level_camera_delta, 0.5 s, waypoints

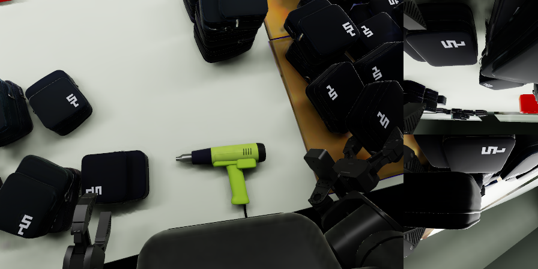R 454 628 160, 65 12 75, 40 -89 -20, 69. L -251 656 -2, -2 43 90, -1 -90 43, 106. Camera 777, 0 97 24, 100 0 0

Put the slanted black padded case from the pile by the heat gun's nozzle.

R365420565517461506480 L500500500500500500501
